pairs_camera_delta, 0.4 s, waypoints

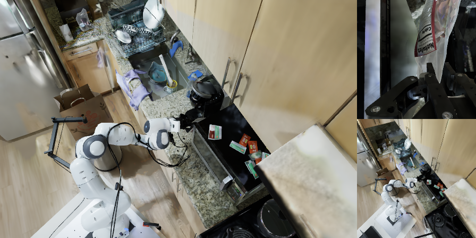R 99 19 1704, 80 -6 59, -40 -80 46, 18. Camera 1654, 2 -52 -85

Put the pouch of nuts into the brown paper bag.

position x=+2 y=-6 z=+1 rotation rx=-1.1 ry=-0.4 rz=+0.4 grip=-1
